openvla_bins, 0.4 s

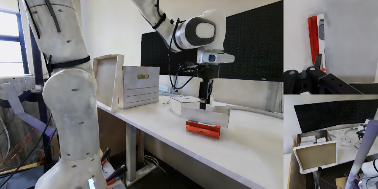R 256 48 557, -1 98 19, 56 -16 81, 87. Camera 253, 0 -98 -19

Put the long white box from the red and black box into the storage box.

128 130 128 128 128 128 255
